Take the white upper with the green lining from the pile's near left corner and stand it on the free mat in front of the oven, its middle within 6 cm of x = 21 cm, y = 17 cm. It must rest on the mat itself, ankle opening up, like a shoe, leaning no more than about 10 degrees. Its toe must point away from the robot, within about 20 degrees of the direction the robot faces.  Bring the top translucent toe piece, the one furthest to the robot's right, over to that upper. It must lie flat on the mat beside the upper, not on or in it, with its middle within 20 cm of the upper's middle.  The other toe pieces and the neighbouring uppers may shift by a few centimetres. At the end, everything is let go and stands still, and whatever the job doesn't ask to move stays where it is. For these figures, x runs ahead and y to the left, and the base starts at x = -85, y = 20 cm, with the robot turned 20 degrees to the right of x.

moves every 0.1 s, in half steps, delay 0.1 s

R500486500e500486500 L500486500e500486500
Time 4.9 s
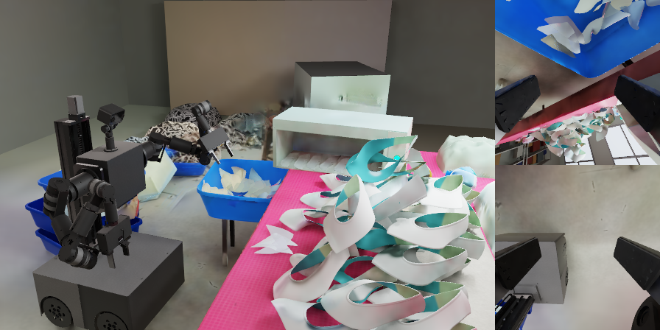C521 R371748632505600502465504406086e335722603 L473702809553580471573475564086e443700854 E500521

R501468497e502470499 L499472498e500472500
R501464497e499466503 L499468498e498468501
R502464499e494466507 L499470498e498470501
R502462499e492466512 L499468498e496470500
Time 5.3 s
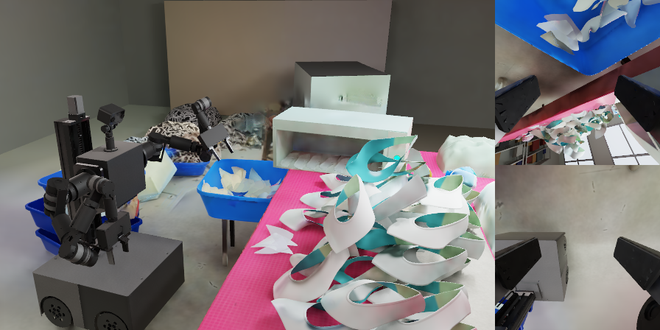C521 R371743632504600502466504406086e336718602 L473696809553580471573475564086e444696854 E500521

R501476497e488480515 L499482498e496484500
R499488498e486490514 L501494497e496494500
R499496498e486498514 Le496502500
R502496499e488498515 Le496502500
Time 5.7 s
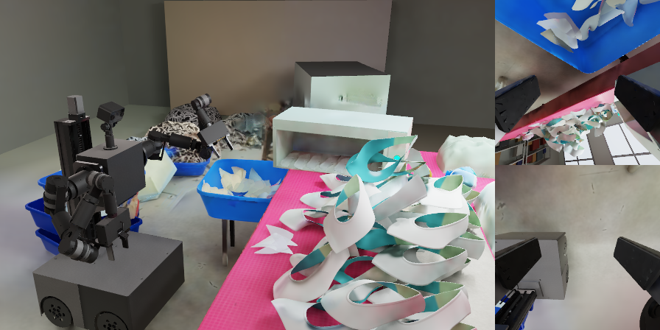C521 R371740632504600502466504406086e337713601 L473692809553580471573475564086e444692854 E500521

R502496499e488498515 Le496500500
R501494497e488498513
R499496498e488498513
Re486498514
Re488498515
Re488498515
R500484500e500484500 L500486500e500486500
R500470500e501472502 L500472500e500472500
R500466500e501466502 L500464500e500464500
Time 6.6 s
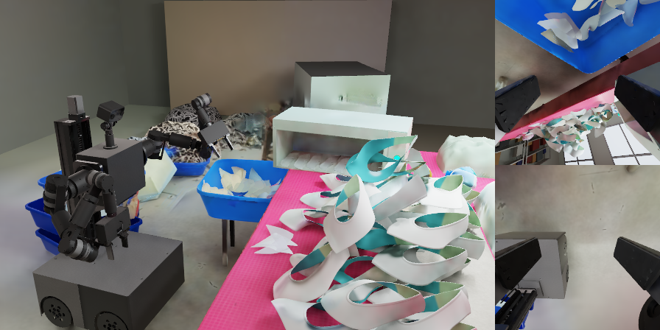C521 R371738632504600502465504406086e337712601 L473691809553580471573475564086e444690854 E500521

R500464500e500464500 L500464500e500464500
R500466500e496464500 L500466500e500466500
R500464500e498462501 L500462500e500464500
R500464500e500464500 L500464500e500464500
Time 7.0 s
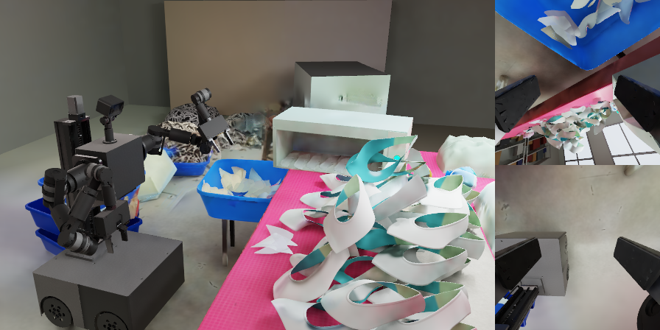C521 R371730632505600502465504406086e337705602 L473684809553580471573475564086e444683854 E500521

R500466500e500464500 L500466500e500466500
R500464500e500464500 L500464500e500464500
R500464500e501464502 L500464500e500464500
R500464500e500464500 L500464500e500464500
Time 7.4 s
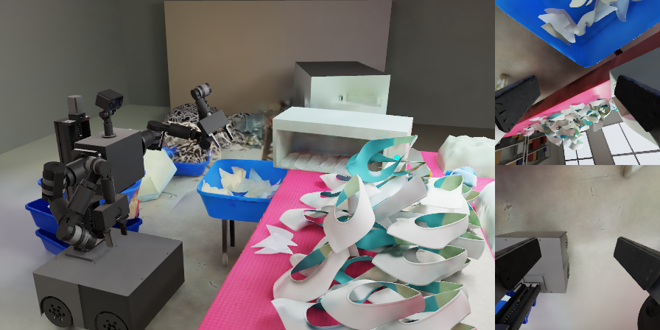C521 R371723631505600502465504406086e337698601 L473677809553580471573475564086e444676854 E500521

R500466500e500464500 L500466500e500464500
R500466500e500466500 L500466500e500466500
R500464500e500464500 L500464500e500464500
R500464500e500464500 L500464500e500464500
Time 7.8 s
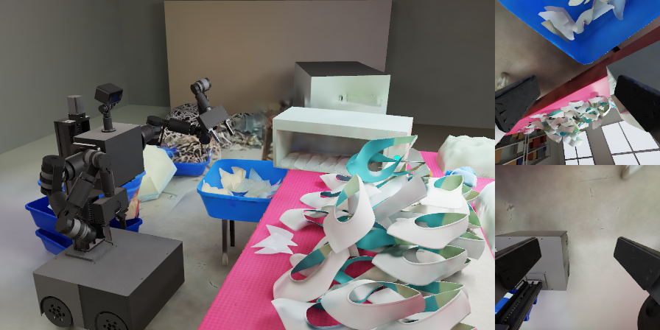C521 R371717631505600502465504406086e337691602 L473670809553580471573475564086e444669854 E500521

R500464500e500464500 L500464500e500464500
R500464500e500466500 L500464500e500464500
R500466500e500466500 L500466500e500466500
R500466500e500466500 L500466500e500466500
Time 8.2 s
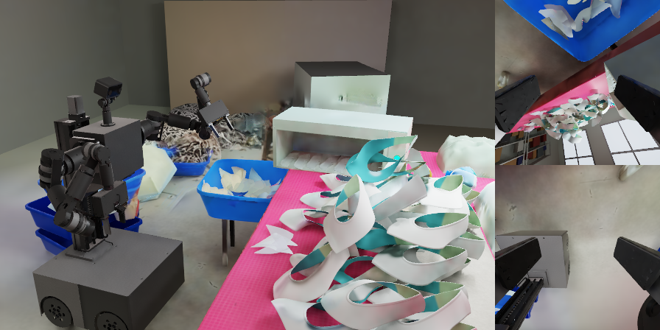C521 R371709631505600502465504406086e337684602 L473663809553580471573475564086e444662854 E500521

R500464500e500464500 L500464500e500464500
R500464500e500464500 L500464500e500464500
R500466500e500466500 L500464500e500464500
R500466500e500466500 L500464500e500464500
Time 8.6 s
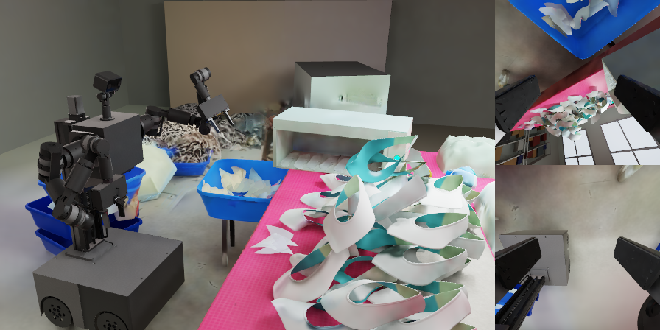C521 R371703631505600502465504406086e337677602 L473656809553580471573475564086e444655854 E500521

R500464500e500464500 L500466500e500466500
R500464500e500464500 L500466500e500466500
R500464500e500464500 L500466500e500464500
R500464500e500464500 L500464500e500464500
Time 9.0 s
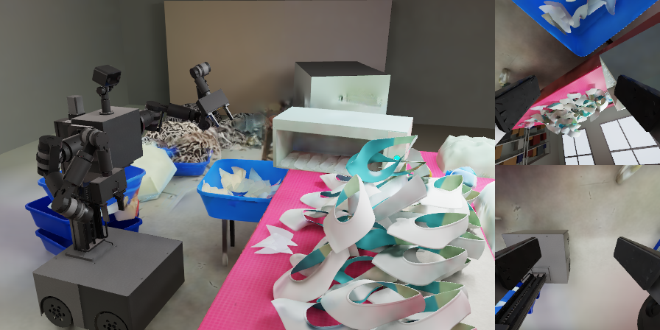C521 R371696631505600502465504406086e337670602 L473649809553580471573475564086e444648854 E500521

R500466500e500466500 L500464500e500464500
R500466500e500466500 L500464500e500464500
R500464500e500464500 L500466500e500466500
R500464500e500464500 L500466500e500466500
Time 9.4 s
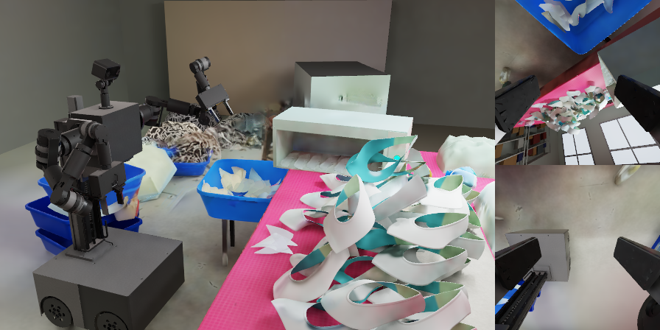C521 R371689631505600502465504406086e337663602 L473642809553580471573475564086e444641854 E500521

R500464500e500466500 L500464500e500464500
R500466500e500466500 L500464500e500464500
R500466500e500464500 L500464500e500464500
R500464500e500464500 L500466500e500466500
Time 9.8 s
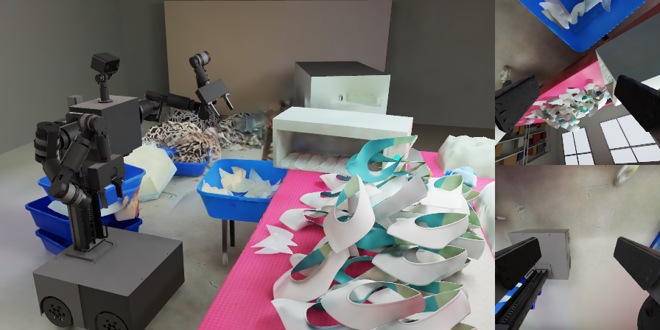C521 R371682631505600502465504406086e337656602 L473635809553580471573475564086e444634854 E500521

R500464500e500464500 L500466500e500466500
R500464500e500466500 L500464500e500464500
R500466500e500466500 L500464500e500464500
R500466500e500464500 L500466500e500466500
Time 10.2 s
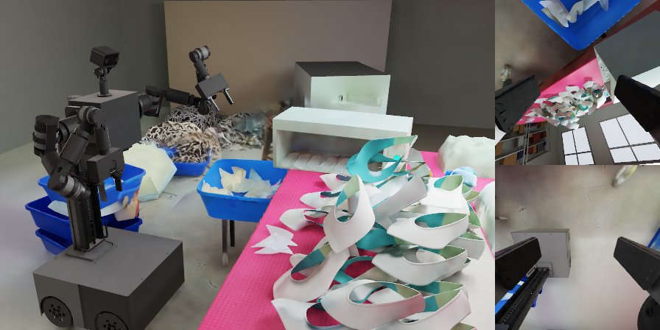C521 R371675631505600502465504406086e337649602 L473628809553580471573475564086e444627854 E500521

R500464500e500464500 L500466500e500466500
R500476500e500476500 L500476500e500476500
R500490500e500490500 L500490500e500490500
Re500498500 Le500498500
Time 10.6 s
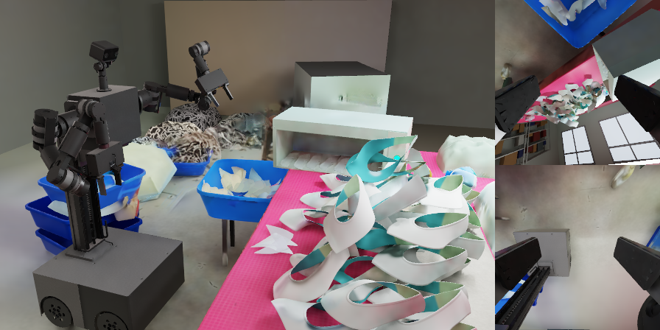C521 R371669631505600502465504406086e337644601 L473623809553580471573475564086e444622854 E500521

Re498500501 Le500500500
Re498500501 Le500500500
Re498500501 Le500498500
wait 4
B504498498
B509496495
B513494494
B516492493
B517492493
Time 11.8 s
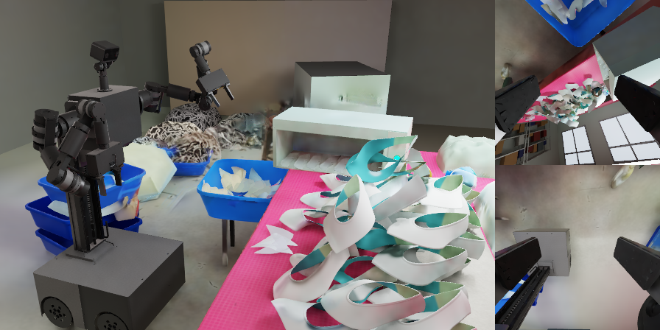C521 R371669630505600502465504406086e338644600 L475623806553580471573475564086e446622852 E500521

B517491493
B518492492
B517492492
B518492492
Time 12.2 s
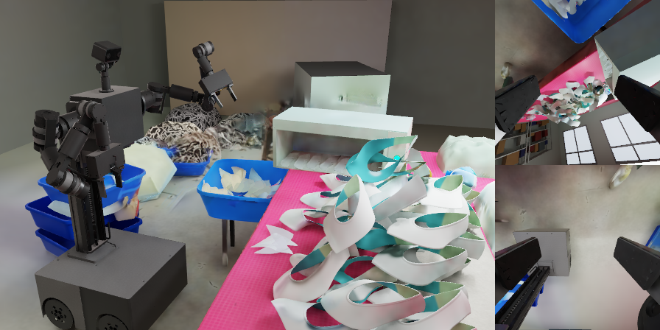C521 R373669626505600502464504407086e339644596 L479623800552580470574475563086e450622846 E500521

B517492493
B517492493
B517491493
B517491492
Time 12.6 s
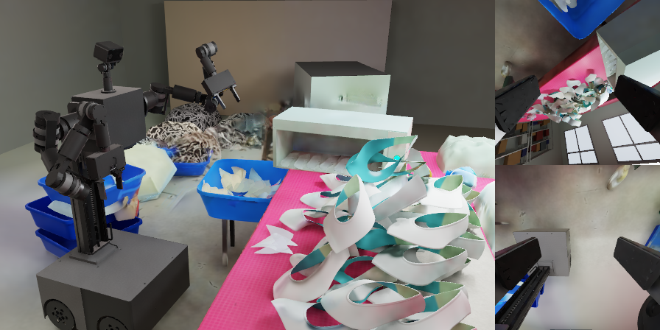C521 R375669621505600502462504407086e340644592 L483623795552580469575475561086e455622841 E500521

B518491492
B518492493
B518492492
B517492493
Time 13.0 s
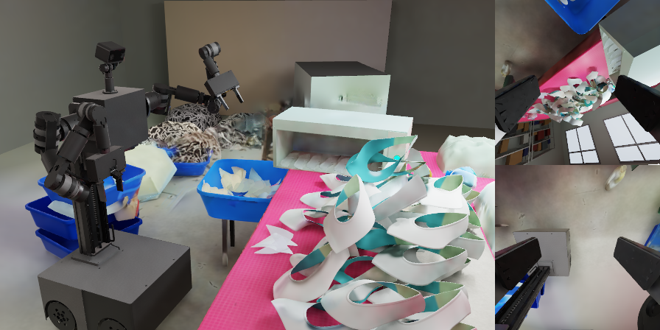C521 R376669617505600502461504408086e341644589 L487623789551580468576475560086e460622835 E500521

B517492493
B517492492
B517492492
B517492492
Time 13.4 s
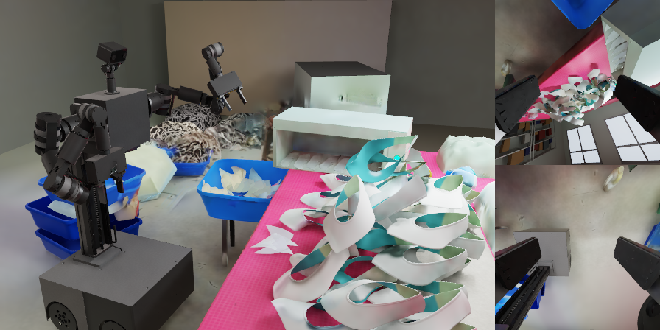C521 R377669613505600502460504409086e342644585 L491623783551580468577475559086e464622830 E500521

B517491493
B517491493
B517492493
B518492493
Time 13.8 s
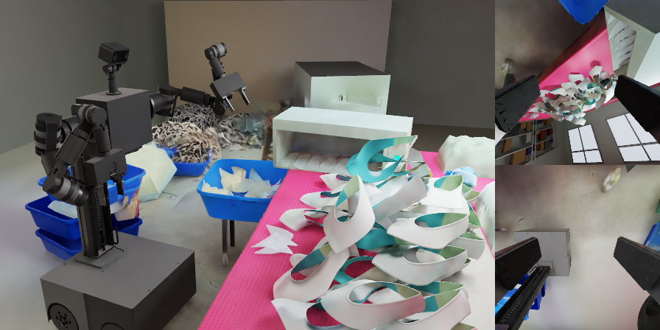C521 R378669608505600502458504409086e343644581 L494623777551580467577475558086e469622824 E500521

B518492492
B518492492
B517492492
B517492493
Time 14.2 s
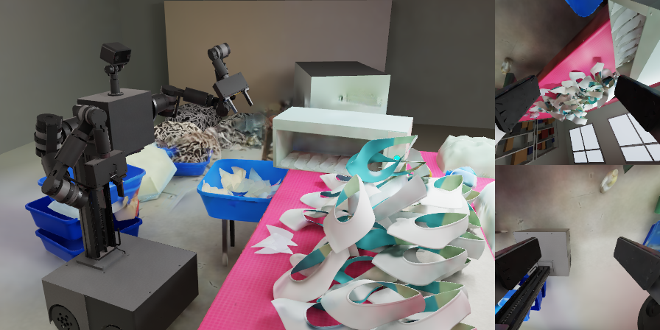C521 R380669604505600502457504410086e343644577 L498623770550580466578475557086e473622818 E500521

B517492493
B517491493
B517491493
B517491492
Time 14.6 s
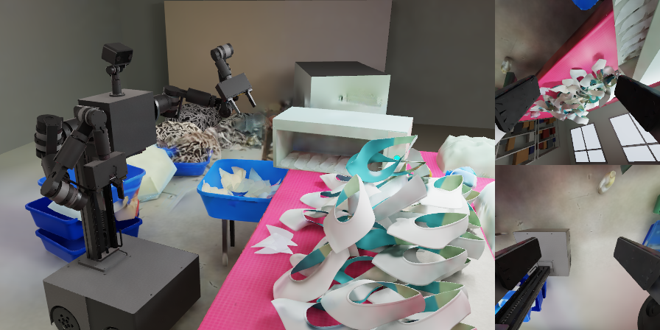C521 R381669599505600502456504410086e344644573 L502623764550580465579475556086e477622813 E500521

B518492492
B518492492
B518492492
B517492493
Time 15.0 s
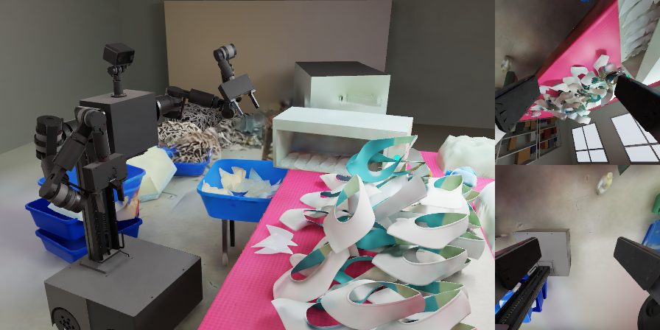C521 R382669595505600501454504411086e345644569 L505623758549580465580475555086e482622806 E500521

B517492493
B517492492
B517492493
B518492493
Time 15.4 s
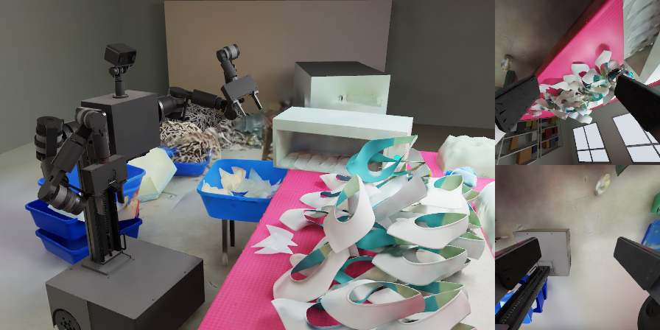C521 R383669591505600501453504412086e345644565 L509623752548580464581475553086e486622801 E500521

B518492492
B518492493
B517492493
B517492492
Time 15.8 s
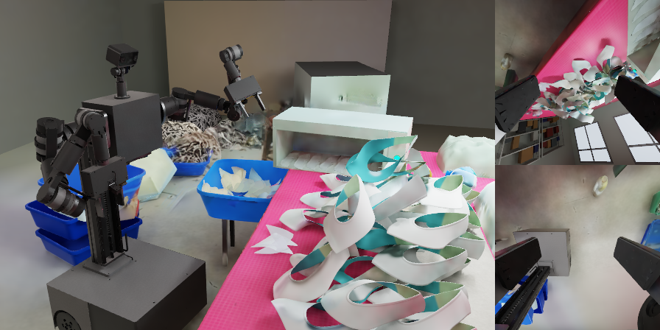C521 R384669587505600501452504412086e346644562 L512623746548580463581475552086e489622795 E500521

B517491492
B517491492
B517491493
B518492493
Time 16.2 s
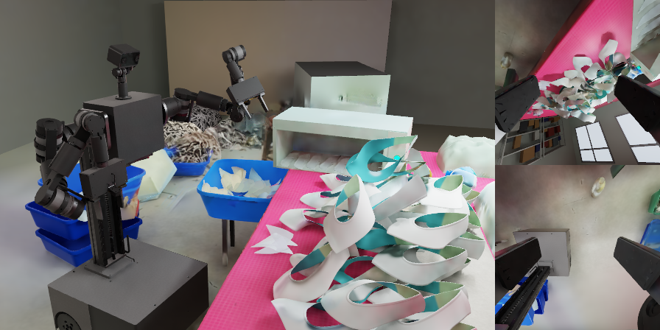C521 R385669582505600501450504413086e346644558 L515623739547580462582475551086e494622788 E500521

B518492493
B518492493
B517492492
B517492492
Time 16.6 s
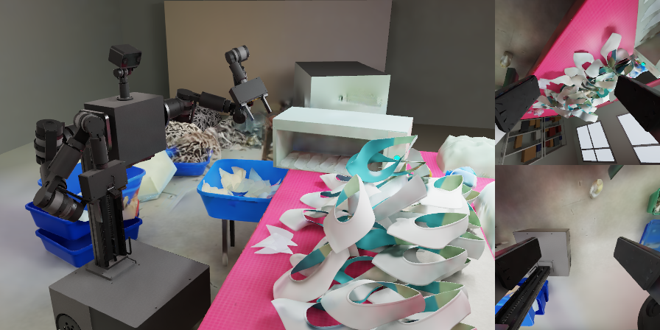C521 R386669577505600501449504414086e347644554 L518623733547580462583475550086e498622782 E500521

B517492492
B517492492
B518492493
B518492493
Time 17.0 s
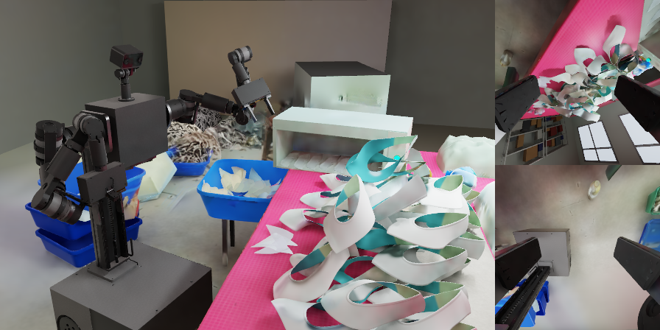C521 R386669573505600501448504415086e347644550 L521623726546580461584475548086e501622776 E500521

B517492492
B517492493
B517492493
B517492492
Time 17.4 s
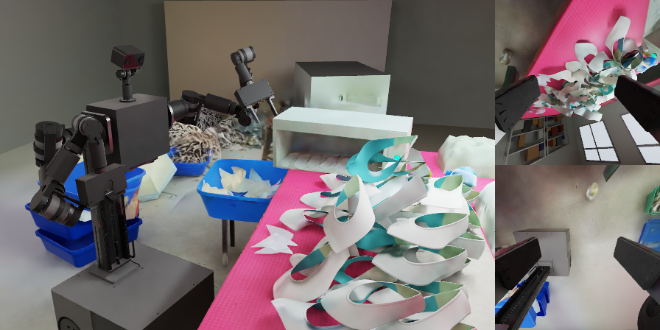C521 R387669568505600501447504416086e348644546 L524623720546580460584475547086e505622770 E500521

B518492492
B518492492
B518492493
B517492493
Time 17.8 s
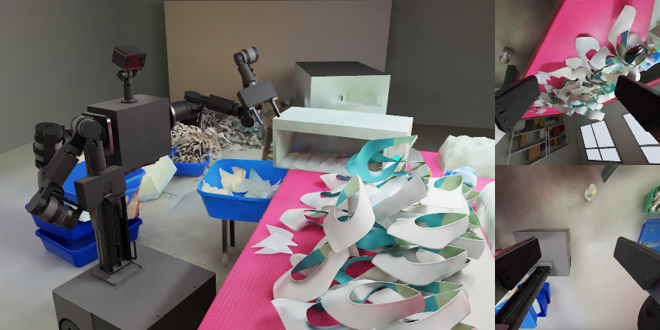C521 R388669564505600501445504416086e348644542 L527623713545580460585475546086e509622764 E500521

B517492493
B517492493
B517492492
B518491492
